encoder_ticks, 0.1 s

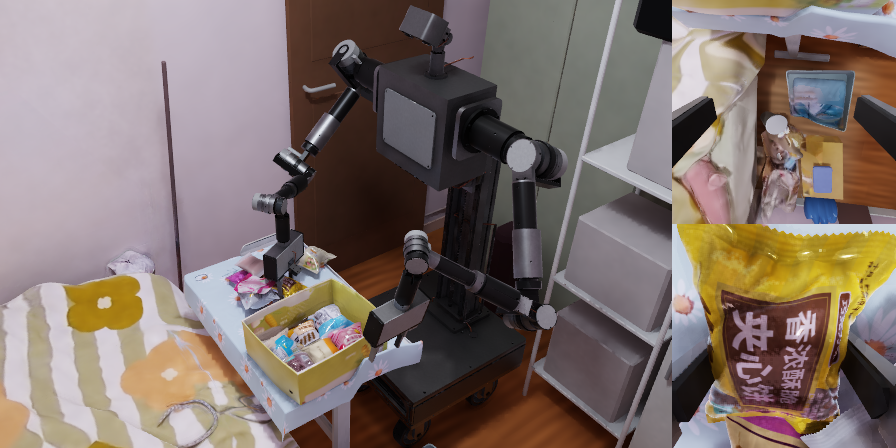R joints 141 -96 -129 -62 27 106 -78, 481 -66 28, 0 0 -100, 89 46 1, 53. L joints -116 -57 112 -114 -53 110 47, 494 441 188, 9 -19 -98, -99 -9 -7, 76. Camera 1212 1303 1316, -46 -69 -56, -83 56 0
3656,955,579,1344,2358,3253,1159,53,726,1404,3318,756,1450,3297,2579,76

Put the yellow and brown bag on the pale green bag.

3656,955,579,1344,2358,3253,1159,49,726,1400,3320,756,1451,3296,2576,76
